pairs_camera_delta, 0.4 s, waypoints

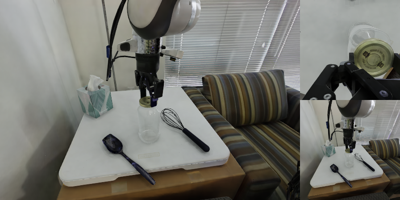R -5 2 519, 1 87 49, 53 41 -74, 65. Camera 434, -2 -87 -50

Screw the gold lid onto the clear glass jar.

position x=-1 y=+6 z=+3 rotation rx=+0.9 ry=+42.1 rz=+23.6 grip=-40
